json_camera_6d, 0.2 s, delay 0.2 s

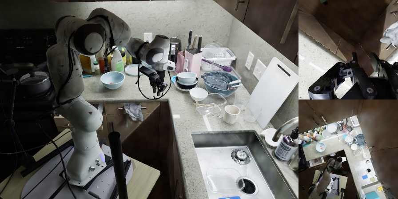R 45 -41 1263, -7 81 58, -65 -47 59, 33. Camera 919, 0 -79 -61
{"arm": {"position": [0.045, -0.041, 1.263], "rotation": [-0.756, 0.336, -0.562, -0.651, -0.474, 0.593], "gripper": 0.033}}

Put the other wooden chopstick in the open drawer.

{"arm": {"position": [0.212, -0.028, 1.264], "rotation": [-0.857, 0.205, -0.472, -0.503, -0.532, 0.682], "gripper": 0.033}}
